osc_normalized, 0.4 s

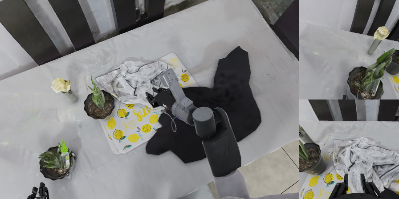R 485 -75 147, 77 30 -57, 24 -95 -18, 25. L 334 399 149, 82 -14 -56, 1 -97 26, 23. Camera 194 68 973, 31 -14 -94, -42 -91 0

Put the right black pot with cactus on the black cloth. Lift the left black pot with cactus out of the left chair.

[0.034, 0.554, 0.045, 0.098, 0.020, -0.008, 0.38, -0.008, 0.006, -0.007, 0.004, 0.006, -0.004, 0.37]
